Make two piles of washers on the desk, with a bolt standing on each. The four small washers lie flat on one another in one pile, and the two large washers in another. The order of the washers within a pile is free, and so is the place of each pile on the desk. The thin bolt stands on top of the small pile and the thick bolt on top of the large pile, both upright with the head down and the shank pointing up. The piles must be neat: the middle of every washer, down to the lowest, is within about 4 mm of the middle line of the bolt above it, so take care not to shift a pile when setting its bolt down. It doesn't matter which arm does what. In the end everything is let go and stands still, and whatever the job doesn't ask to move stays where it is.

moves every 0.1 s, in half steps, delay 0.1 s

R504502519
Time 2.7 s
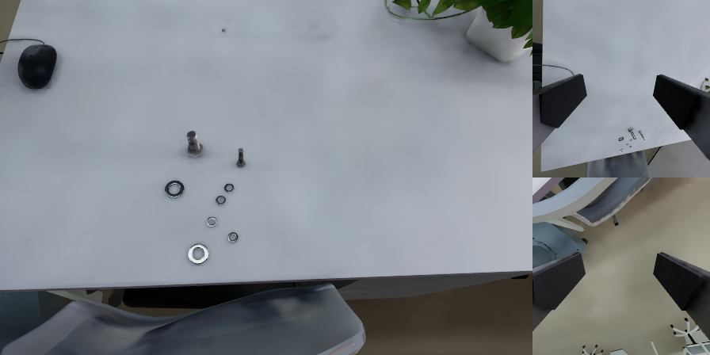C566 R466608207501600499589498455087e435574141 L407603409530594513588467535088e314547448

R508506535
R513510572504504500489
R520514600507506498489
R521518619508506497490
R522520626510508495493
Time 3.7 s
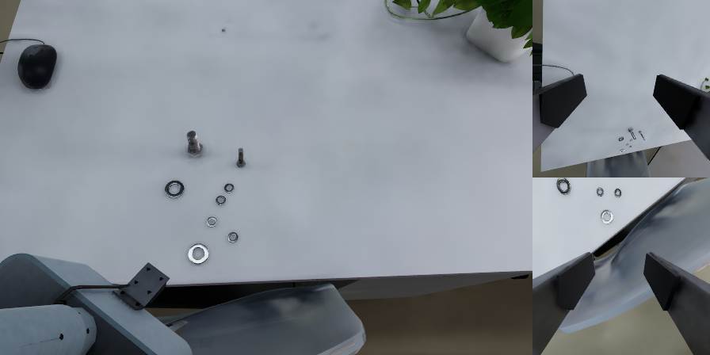C566 R475616257510599512583499444061e438582177 L407603409530594513588467535088e314547448

R516560613510508495494
R512578582508508497492
R506588556504506500493
R502574529
R500554511
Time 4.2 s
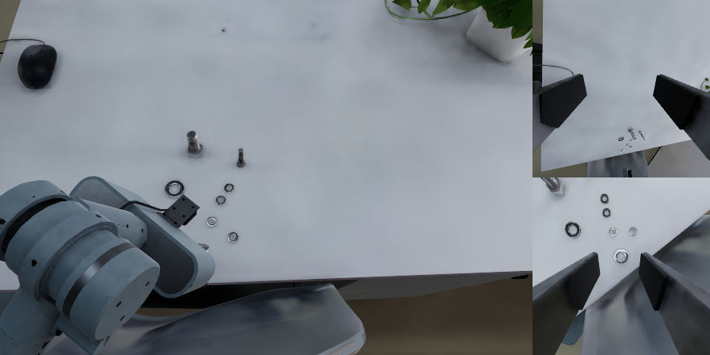C566 R480633280515597519579500439049e433587191 L407603409530594513588467535088e314547448

R499534502
R498520499
R500510500
R500506500
R500506500
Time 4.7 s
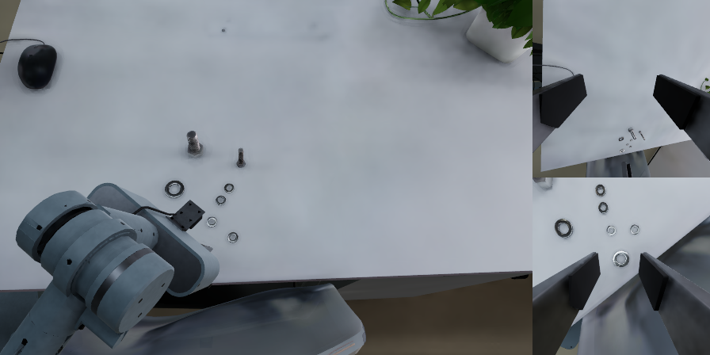C566 R480638280515597519579500439048e431588191 L407603409530594513588467535088e314547448

R501506498
R499504497
hold
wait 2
R501518498
R501532498
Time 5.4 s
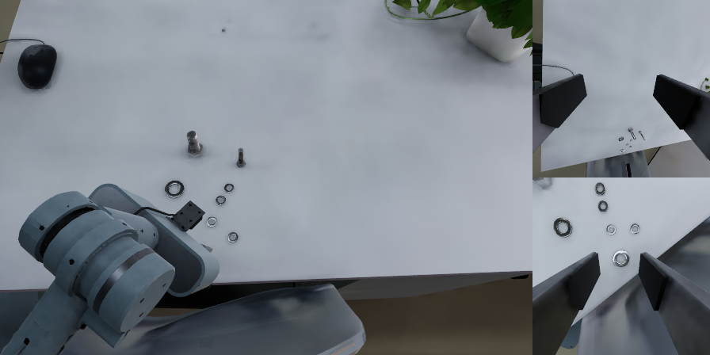C566 R480639280515597519579500439048e431588191 L407603409530594513588467535088e314547448

R500540496
R500542496
R502540501
R505536504
R505530508
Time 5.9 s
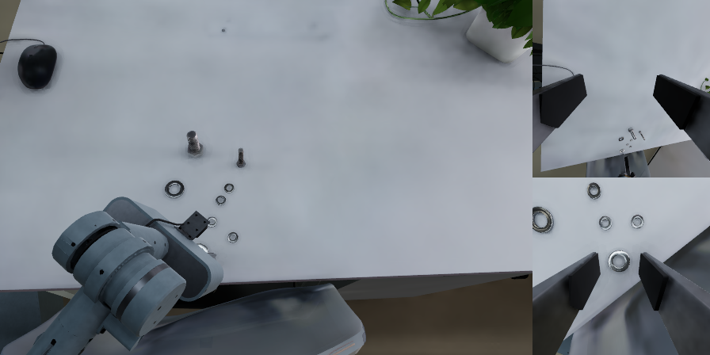C566 R481649280515597519579500439048e429590190 L407603409530594513588467535088e314547448

R505528508
R504518506
R503512503
R501506503
hold
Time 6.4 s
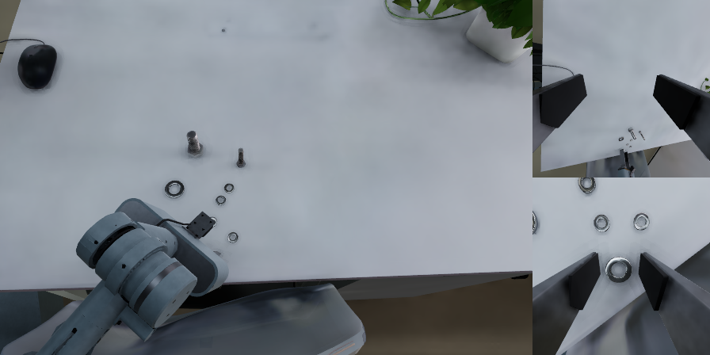C566 R482655282515597519579500439048e428591192 L407603409530594513588467535088e314547448

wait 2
R498504499
R498508499
R497508501
R499506502
R500504500501500498479
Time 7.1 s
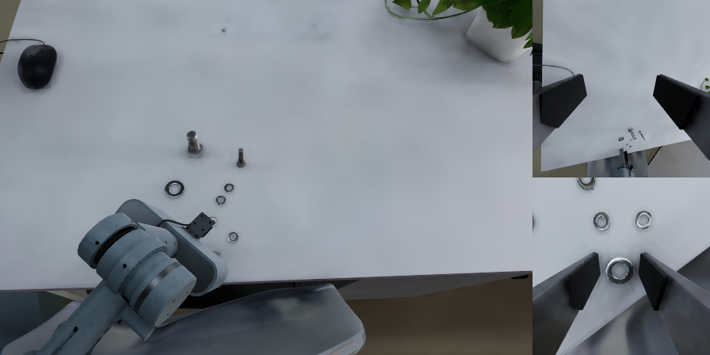C566 R482656282515597519579500439048e427591192 L407603409530594513588467535088e314547448

R500502500501500498479
R498502499500500500493
R498500499500500500494
R500500500500500500494
R500500500500500500504
hold
R496482505
R489464511
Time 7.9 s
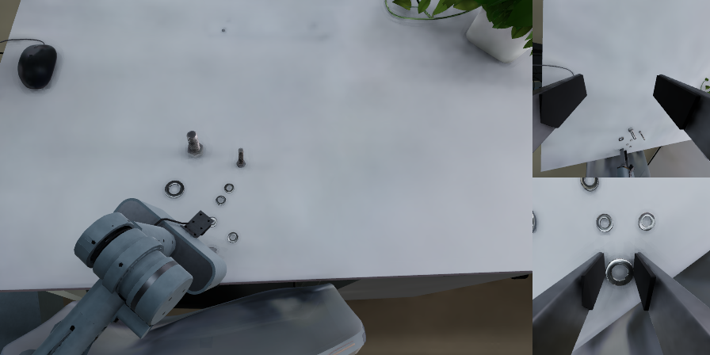C566 R482656283515597519579500439035e426591193 L407603409530594513588467535088e314547448

R458460544
R428464575502498501500
R416472590
R421480588500496500500
R456496571
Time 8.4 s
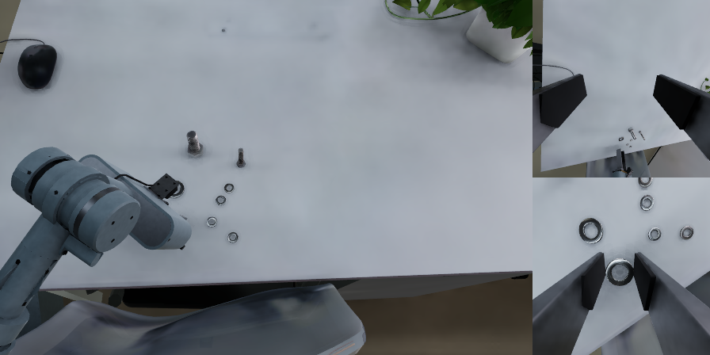C566 R467649297515597519580500439035e424591202 L407603409530594513588467535088e314547448

R491512552
R504512529
R506506513
R502502505
hold
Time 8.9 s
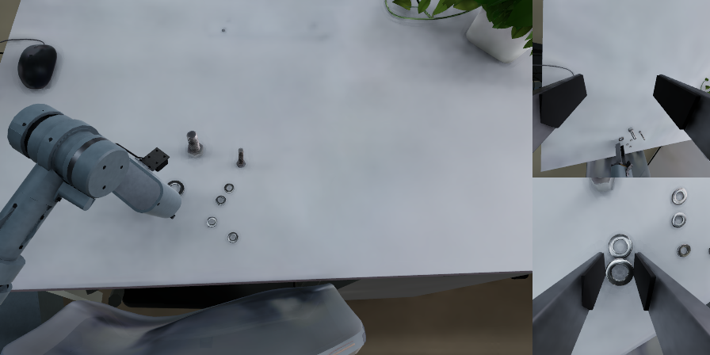C566 R464650306514597519580500440035e422589211 L407603409530594513588467535088e314547448

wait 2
R508506507
R514512518
R517514522
R517514524
R514512520
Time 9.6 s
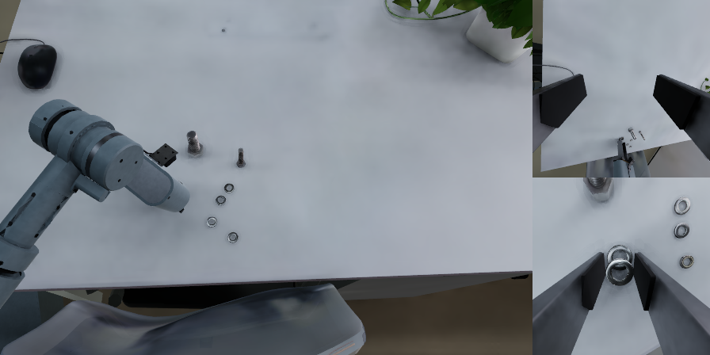C566 R467653310514597519580500440035e422588214 L407603409530594513588467535088e314547448

R511510515
R507506509
R504502506
R503502503500500500514
R501500503500500500510
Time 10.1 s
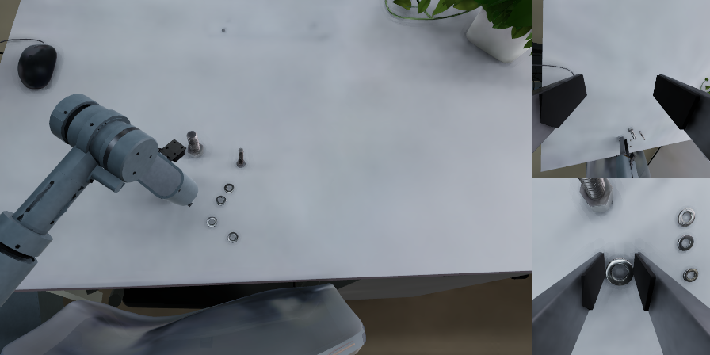C566 R469655313514597519580500440039e423586218 L407603409530594513588467535088e314547448

hold
hold
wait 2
R504482495
R508466490
R536464456497498503491
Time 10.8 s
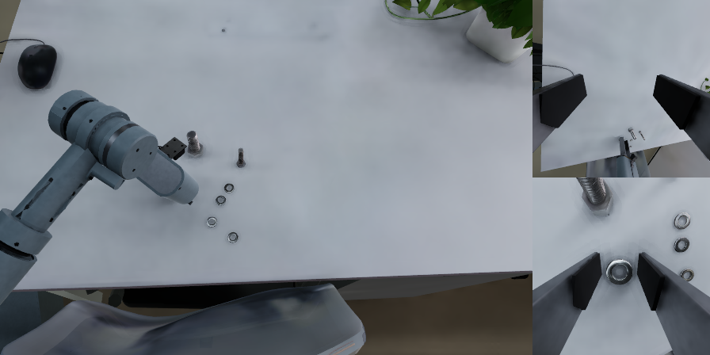C566 R469652313514597519580500440045e424585217 L407603409530594513588467535088e314547448

R560468422494496504491
R569478415494498504493
R562488423494500504495
R544510457
R530526490
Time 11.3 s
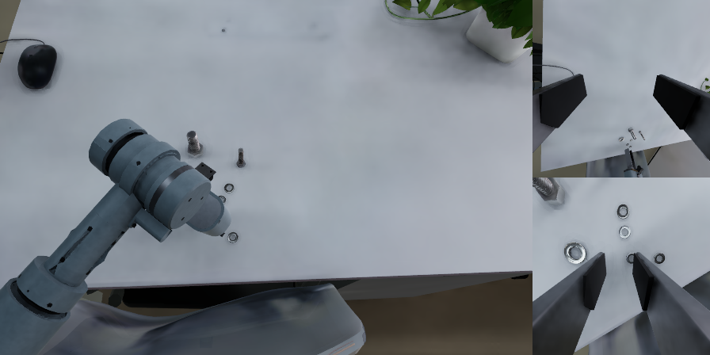C566 R483647296510598515581500442033e432583210 L407603409530594513588467535088e314547448

R515522499
R505512504
R501504503
hold
hold
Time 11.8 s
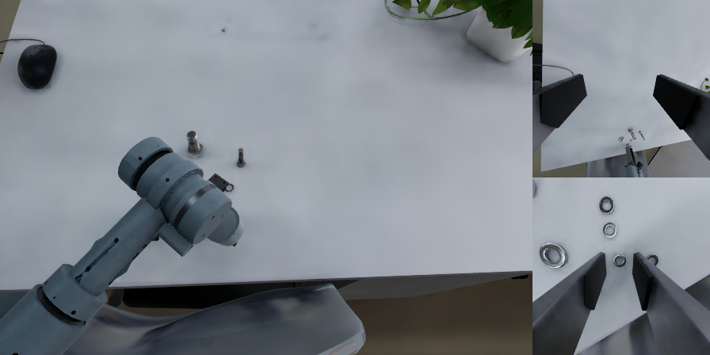C566 R486651295510598514581500442032e432582210 L407603409530594513588467535088e314547448

hold
R501508503
R504516506
R504520506
R504520506
R502516505
R502512505
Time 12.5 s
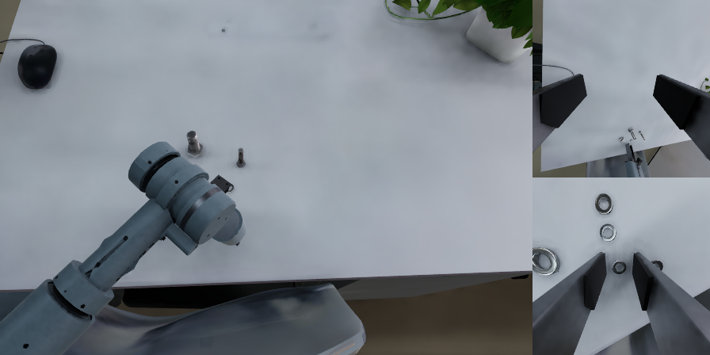C566 R487655296510598514581500442032e432581211 L407603409530594513588467535088e314547448

R501510503
R501506503
R500502500500498500479
R500500500500498500479
R500500500500500500493
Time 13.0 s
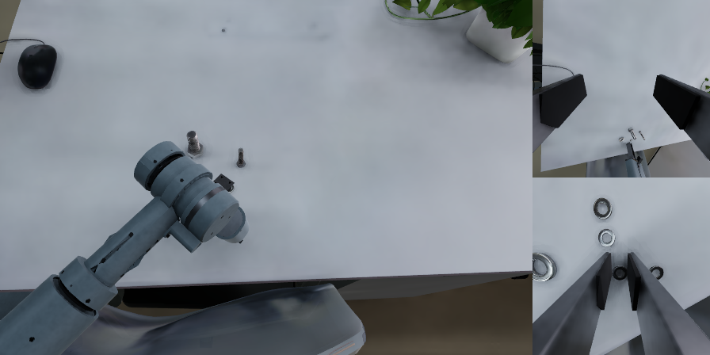C566 R488656297510598515582500442018e432581212 L407603409530594513588467535088e314547448

R500500500500500500494
R500500500500500500494
R500500500500500500494
R499480502500500500504
R499462502
R496460511500498500500
R490464520500496500500
R501490526
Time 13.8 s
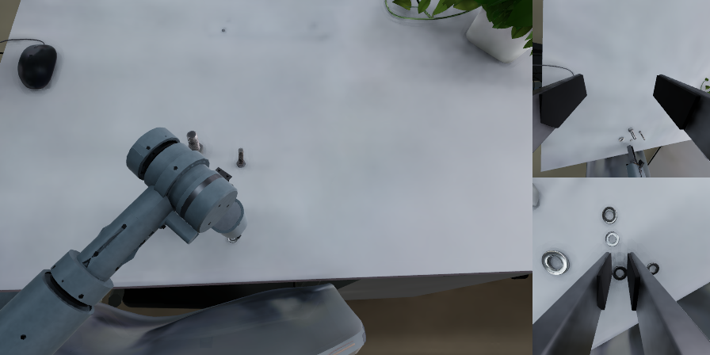C566 R487650298510598514582500443018e433580213 L407603409530594513588467535088e314547448

R512514530
R509514521
R504506512
R502502505
hold
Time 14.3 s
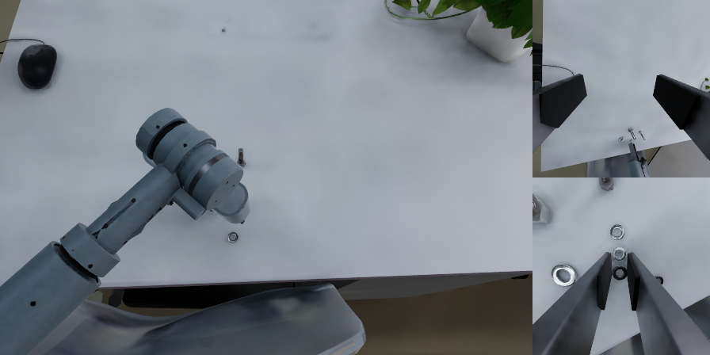C566 R488652303509599514583500444018e433576218 L407603409530594513588467535088e314547448

hold
hold
R504506506
R508510512
R509510516
R510510519
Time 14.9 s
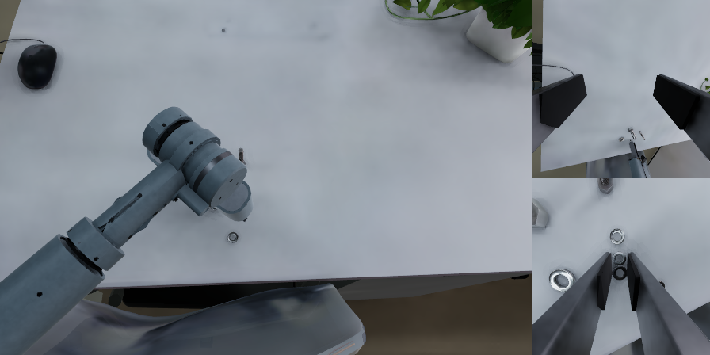C566 R489653305509599514583500444018e433575220 L407603409530594513588467535088e314547448

R507510516
R506508511
R503504508
R502502505
R501502503500498500514
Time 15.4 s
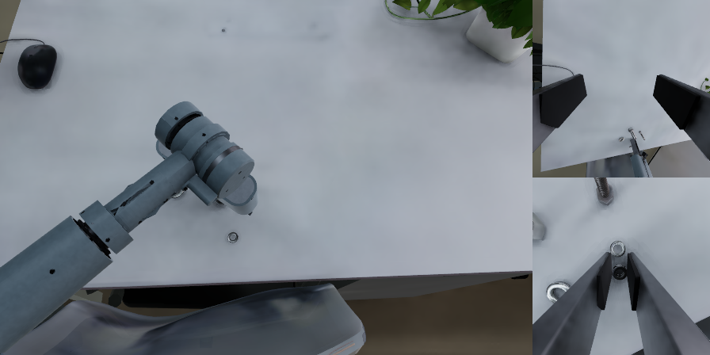C566 R491655308509599514583500444018e434572225 L407603409530594513588467535088e314547448

R500500500500498500510
hold
hold
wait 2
R500486500501502498500
R501472503503504497500
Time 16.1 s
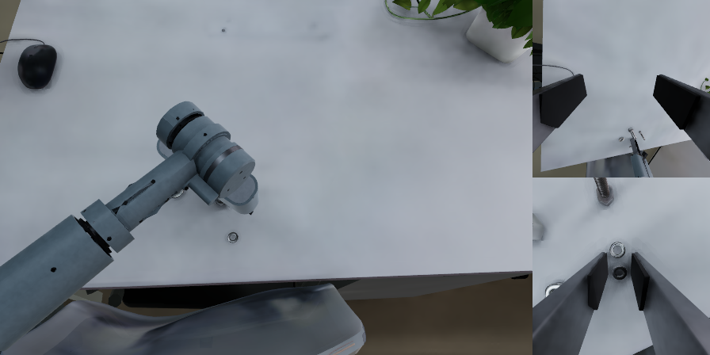C566 R491655308510598515583500444028e434572225 L407603409530594513588467535088e314547448

R502462505509512493500
R502458507513522488500
R502476507512518492500
R502492507508510495500
R505512508504506495500
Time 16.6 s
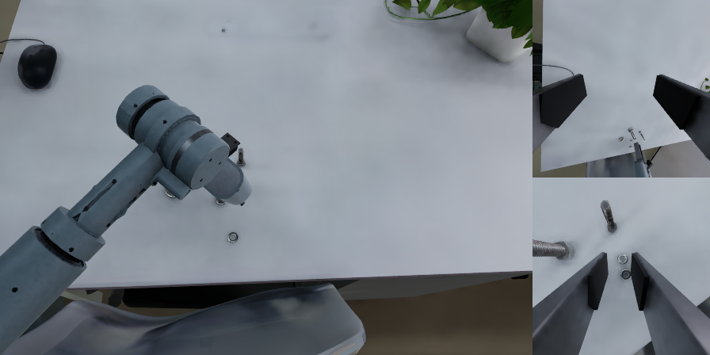C566 R491645312519596522575500434028e432577220 L407603409530594513588467535088e314547448

R508524512503504497500
R506520507
R503512503
R501506503
hold
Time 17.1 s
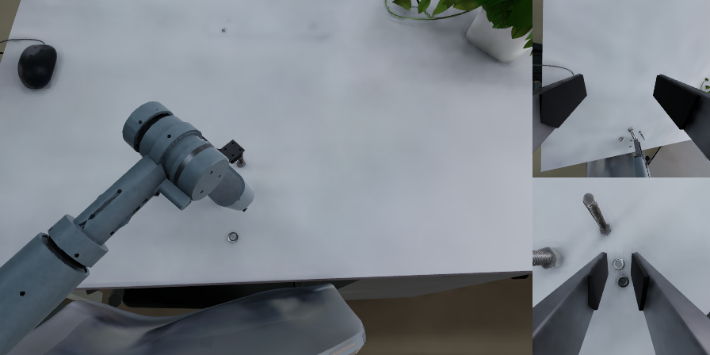C566 R493650312521595523573500432028e431578220 L407603409530594513588467535088e314547448

hold
hold
R501508503
R503514503
R503520503
R504522506
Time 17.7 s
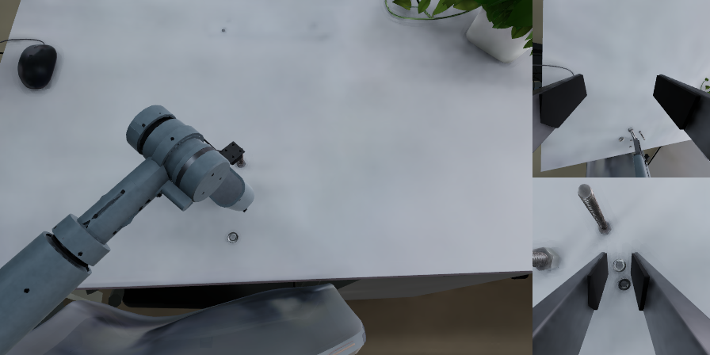C566 R494652312521595523573500432028e430578221 L407603409530594513588467535088e314547448

R502516505
R501512503
R501508503
R501506503
R500504500500500500483
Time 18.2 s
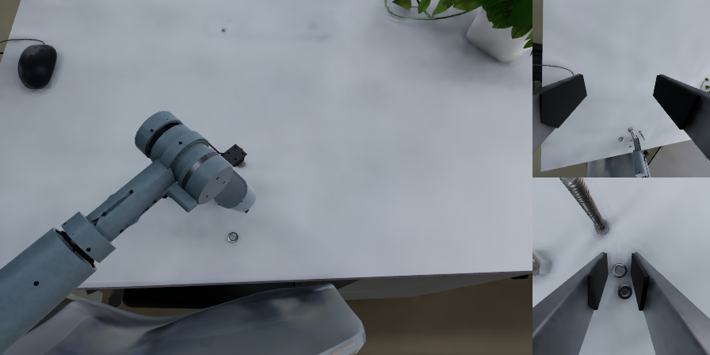C566 R494656313521595523573500432028e430577222 L407603409530594513588467535088e314547448

R500502500500500500483
R500500500500500500494
R500500500500500500494
R500500500500500500494
R500500500500500500504
R499482497
R496464494
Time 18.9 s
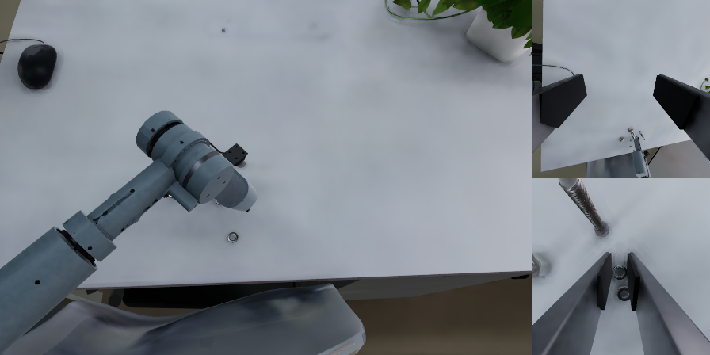C566 R495655314521595523573500432018e430577222 L407603409530594513588467535088e314547448

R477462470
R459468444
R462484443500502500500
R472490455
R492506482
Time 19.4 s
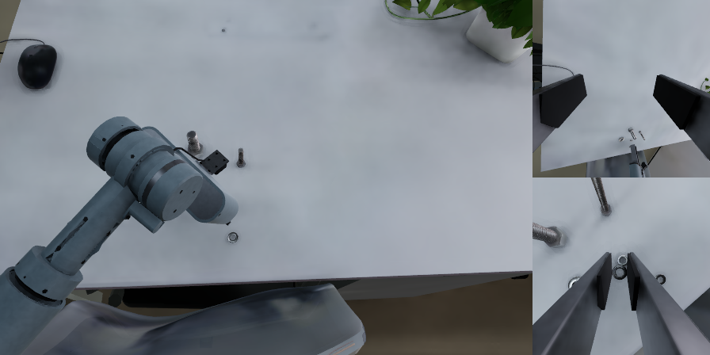C566 R487646305521595523573500431015e429584212 L407603409530594513588467535088e314547448

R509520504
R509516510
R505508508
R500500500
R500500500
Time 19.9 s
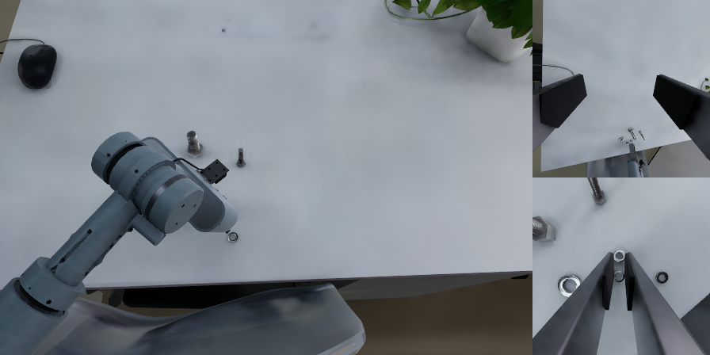C566 R488650304521595523573500431012e428585210 L407603409530594513588467535088e314547448

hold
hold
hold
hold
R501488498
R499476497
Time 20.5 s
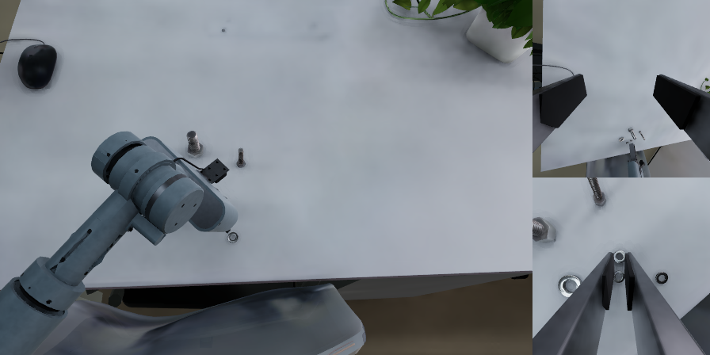C566 R488650304521595523573500431012e428585210 L407603409530594513588467535088e314547448

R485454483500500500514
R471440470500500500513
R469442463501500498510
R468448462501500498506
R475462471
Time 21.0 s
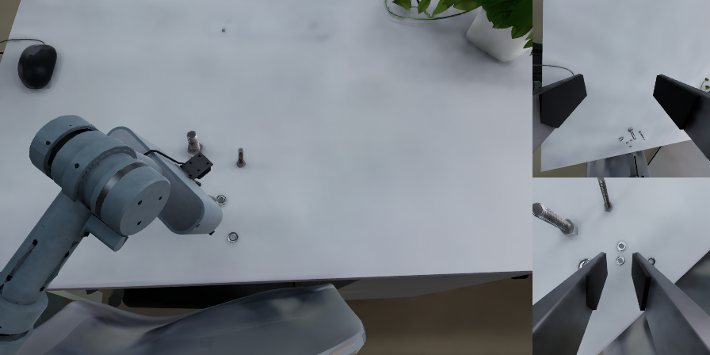C566 R482636299522595523573500431031e429586205 L407603409530594513588467535088e314547448

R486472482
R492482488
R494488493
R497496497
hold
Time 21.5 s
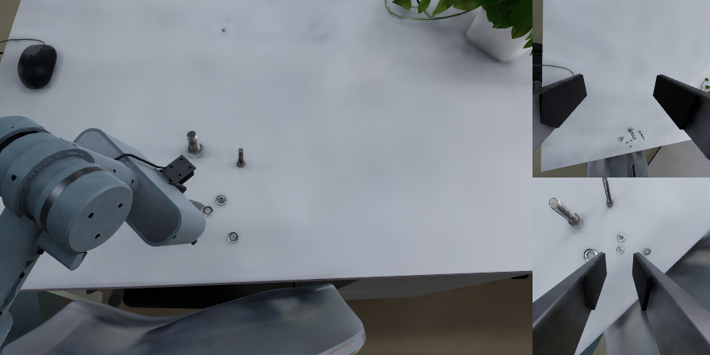C566 R478630295522595523573500432032e430587201 L407603409530594513588467535088e314547448

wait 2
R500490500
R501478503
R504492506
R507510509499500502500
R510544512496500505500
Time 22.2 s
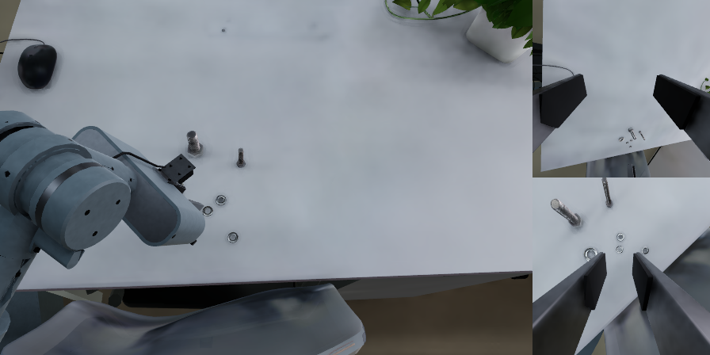C566 R479630294521595522573500431032e430587202 L407603409530594513588467535088e314547448

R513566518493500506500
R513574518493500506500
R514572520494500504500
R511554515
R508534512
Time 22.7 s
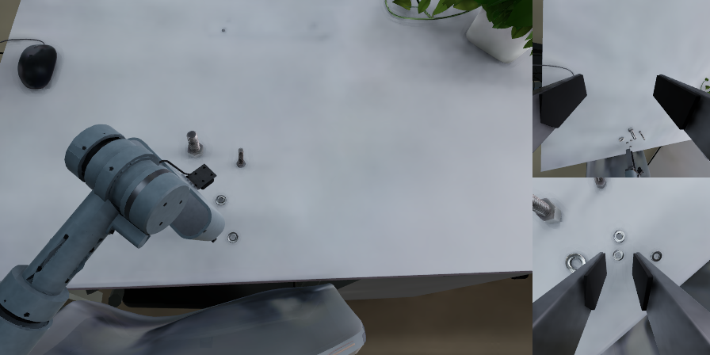C566 R482647298517597518572500431032e429586208 L407603409530594513588467535088e314547448

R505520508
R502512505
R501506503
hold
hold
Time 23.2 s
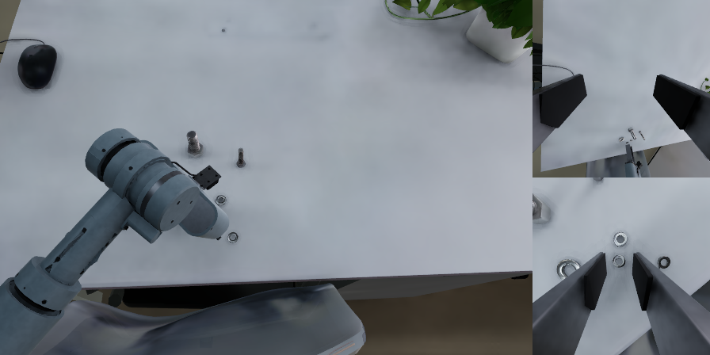C566 R483651300517597518572500431032e428585210 L407603409530594513588467535088e314547448

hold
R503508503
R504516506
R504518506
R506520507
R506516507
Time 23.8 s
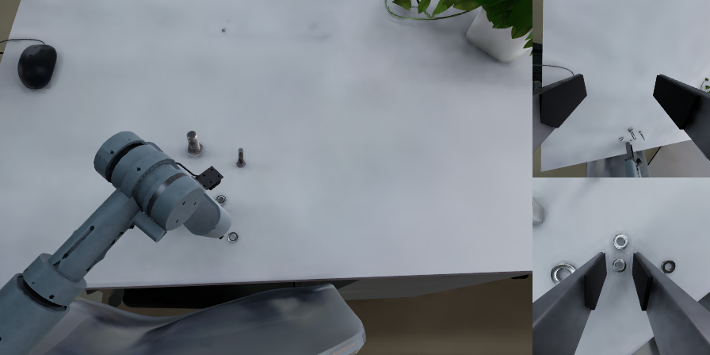C566 R484654301517597518572500431032e428585211 L407603409530594513588467535088e314547448

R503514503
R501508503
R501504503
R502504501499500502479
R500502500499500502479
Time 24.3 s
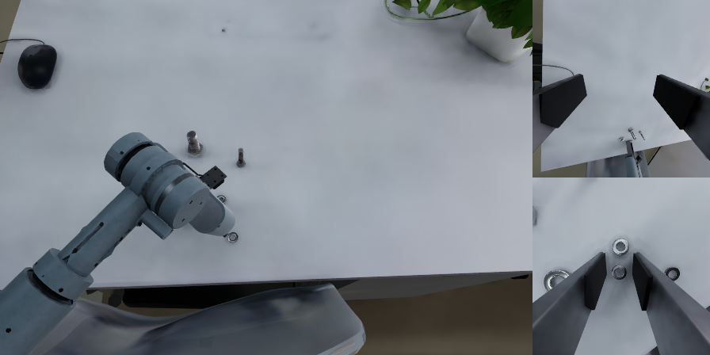C566 R486656302517597518573500431025e428584213 L407603409530594513588467535088e314547448

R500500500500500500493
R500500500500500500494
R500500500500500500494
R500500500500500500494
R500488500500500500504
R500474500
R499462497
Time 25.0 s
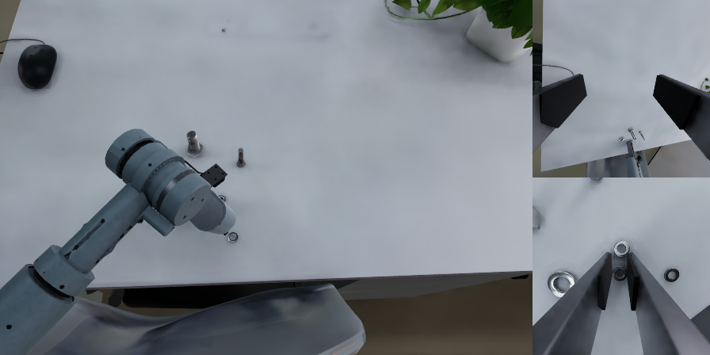C566 R485655303517597518573500432017e429584213 L407603409530594513588467535088e314547448

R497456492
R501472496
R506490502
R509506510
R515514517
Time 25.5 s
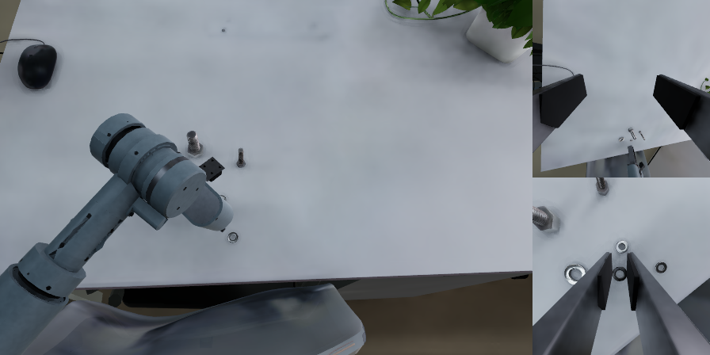C566 R485649302516597517573500431017e430583213 L407603409530594513588467535088e314547448

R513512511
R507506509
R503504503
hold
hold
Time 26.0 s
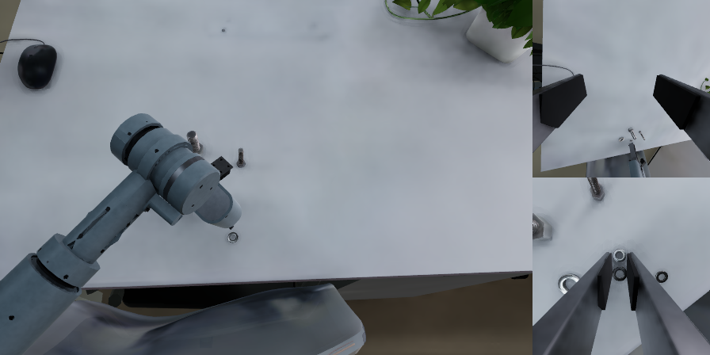C566 R488651304516597517573500431017e430581215 L407603409530594513588467535088e314547448

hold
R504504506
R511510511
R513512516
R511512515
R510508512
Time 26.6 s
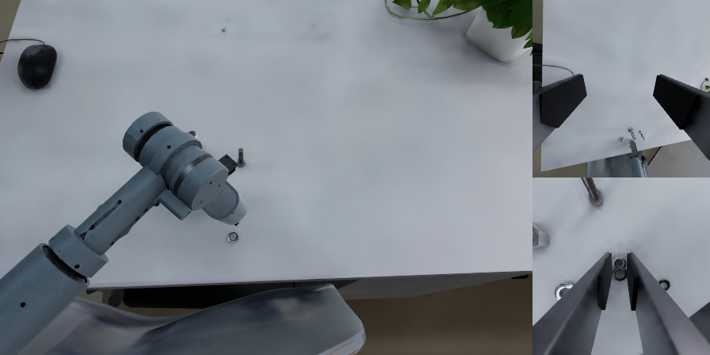C566 R490653306516597517573500431017e431579218 L407603409530594513588467535088e314547448

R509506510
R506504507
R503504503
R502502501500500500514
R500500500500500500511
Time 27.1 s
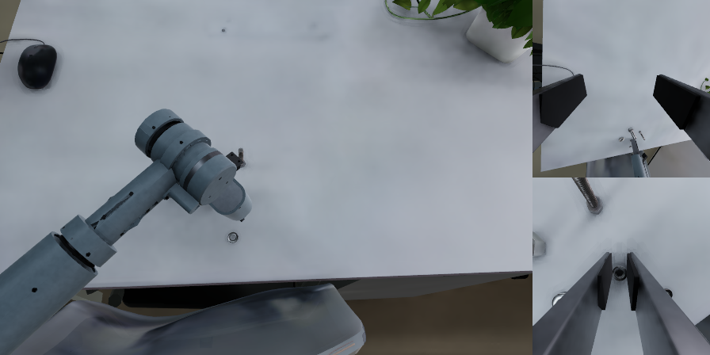C566 R492654308516597517572500431021e431577221 L407603409530594513588467535088e314547448

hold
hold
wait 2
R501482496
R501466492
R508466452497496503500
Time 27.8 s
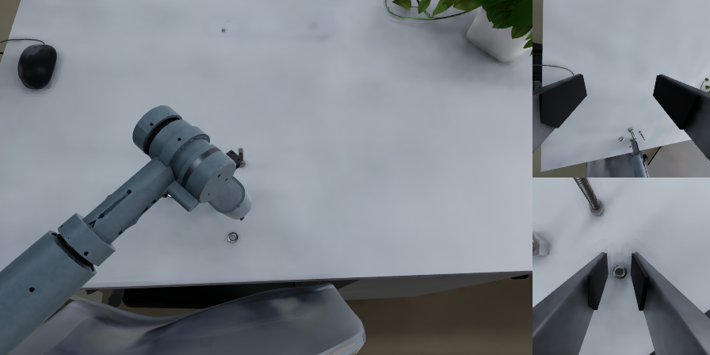C566 R491652308516597518573500432028e432577219 L407603409530594513588467535088e314547448

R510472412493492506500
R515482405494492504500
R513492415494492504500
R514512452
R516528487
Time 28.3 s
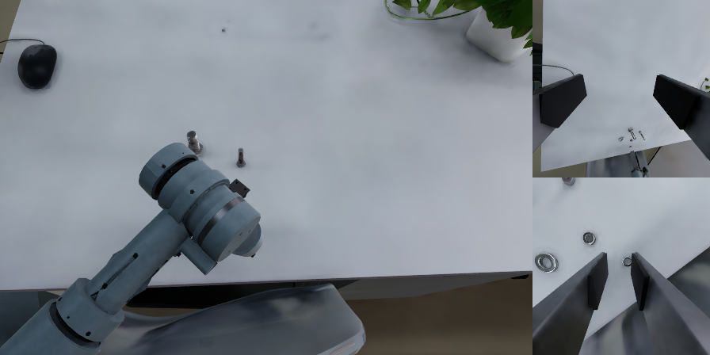C566 R495646289512598514577500436028e436579208 L407603409530594513588467535088e314547448

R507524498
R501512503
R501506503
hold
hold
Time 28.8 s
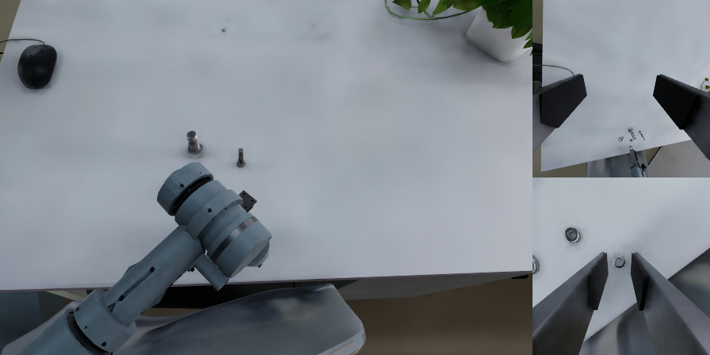C566 R496650288511598513577500436028e436579207 L407603409530594513588467535088e314547448

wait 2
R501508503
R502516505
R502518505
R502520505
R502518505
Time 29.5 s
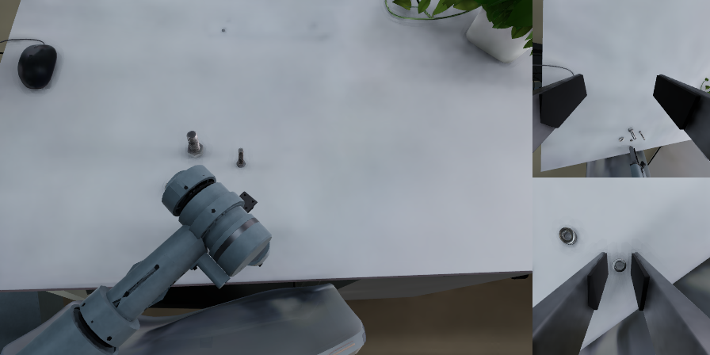C566 R497654289511598513577500436028e436579208 L407603409530594513588467535088e314547448

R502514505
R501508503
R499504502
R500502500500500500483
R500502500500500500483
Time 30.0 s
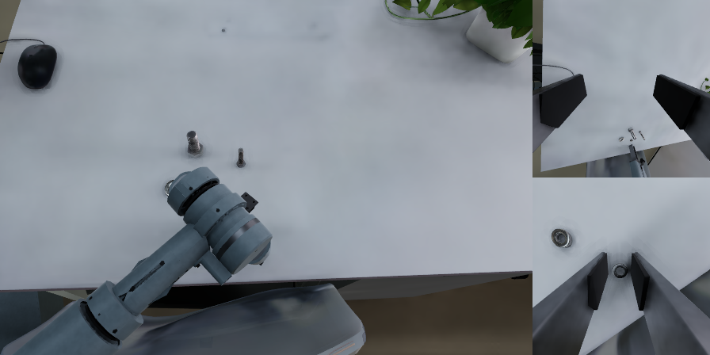C566 R497656290511598513577500436023e436579210 L407603409530594513588467535088e314547448

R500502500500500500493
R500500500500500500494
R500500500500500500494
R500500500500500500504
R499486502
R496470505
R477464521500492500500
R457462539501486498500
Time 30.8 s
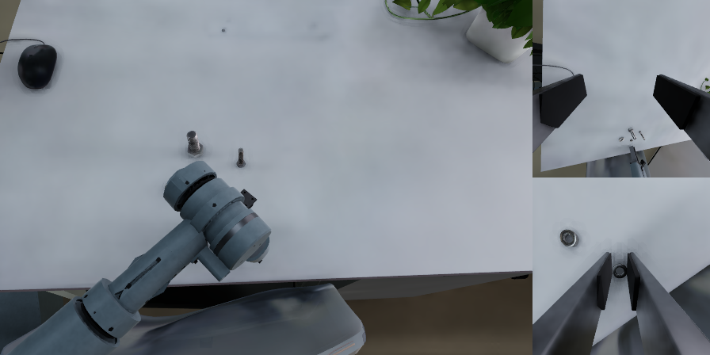C566 R496653291511599513578500437018e435579210 L407603409530594513588467535088e314547448

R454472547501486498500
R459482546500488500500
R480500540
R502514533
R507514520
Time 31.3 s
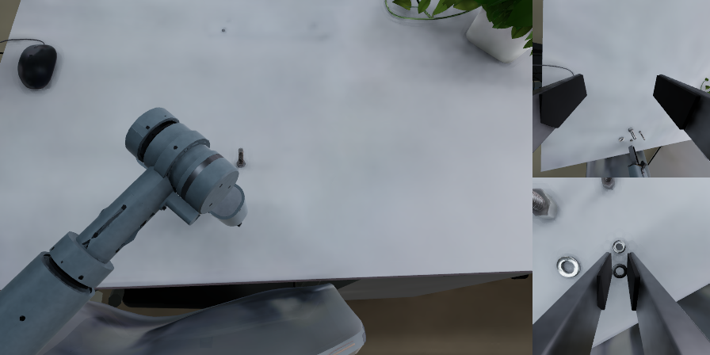C566 R487649302509598514583500445018e434578216 L407603409530594513588467535088e314547448

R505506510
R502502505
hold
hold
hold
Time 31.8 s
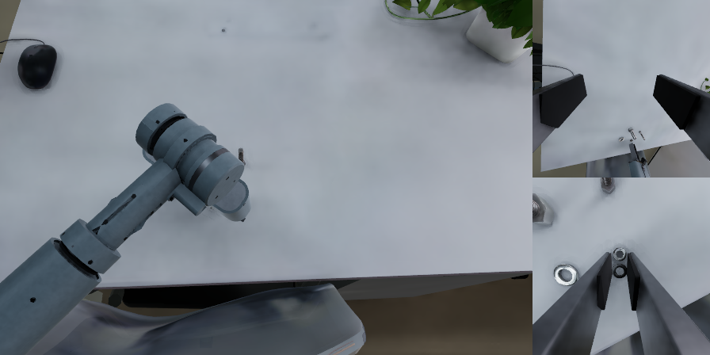C566 R488651303509599514583500444018e434576219 L407603409530594513588467535088e314547448

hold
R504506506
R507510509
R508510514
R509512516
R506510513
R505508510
